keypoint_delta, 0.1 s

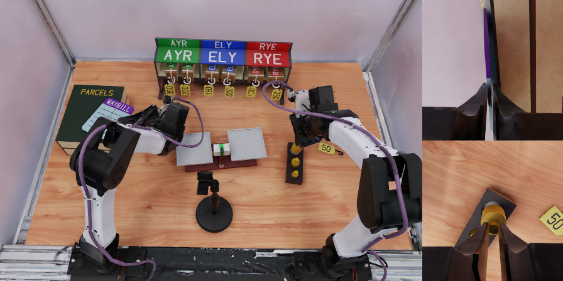R 271 886 517, -17 87 46, 93 0 36, 13. L -274 855 572, -79 17 59, 13 98 -11, 4. Camera 965, 0 86 50, 100 0 0

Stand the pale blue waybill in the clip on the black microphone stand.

R500500500512500505488500495 L501482501500497502501506501
